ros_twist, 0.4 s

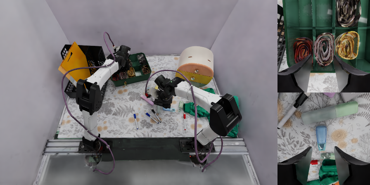R 246 -133 78, 10 16 -98, 97 -22 7, 44. L 493 157 139, 65 18 -74, 26 -97 0, 43. Camera -129 24 849, 52 2 -86, 0 -100 -2

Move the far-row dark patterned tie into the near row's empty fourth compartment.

right_twist: {linear: {x: 0.000, y: 0.000, z: 0.000}, angular: {x: 0.00, y: 0.00, z: 0.00}}
right_gripper: {position: 0.044}
left_twist: {linear: {x: 0.000, y: 0.001, z: 0.001}, angular: {x: 0.01, y: 0.00, z: 0.00}}
left_gripper: {position: 0.039}
